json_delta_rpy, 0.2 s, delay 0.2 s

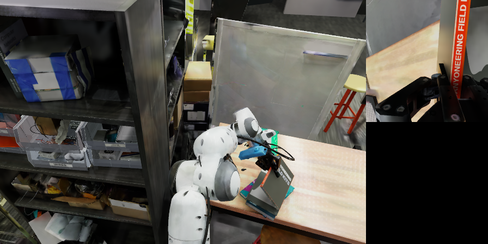R 461 -473 150, -60 -43 -67, 46 50 -73, 12. Camera -140 39 1052, 75 -9 -66, -12 -99 0

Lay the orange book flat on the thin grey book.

{"arm": {"position": {"x": 0.1, "y": 0.4, "z": -1.8}, "rotation": {"roll": 0.2, "pitch": 0.0, "yaw": 0.2}, "grip": 0.00}}
